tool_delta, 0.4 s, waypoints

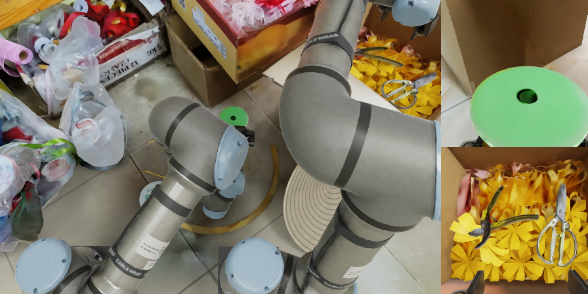R 443 724 695, 19 97 17, 68 0 -74, 87. L 21 1112 630, 4 47 88, 100 1 -5, 76. Camera 1198, -2 90 44, 100 2 0

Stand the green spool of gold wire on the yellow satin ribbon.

R500500500500500500501 L477521506493500503465
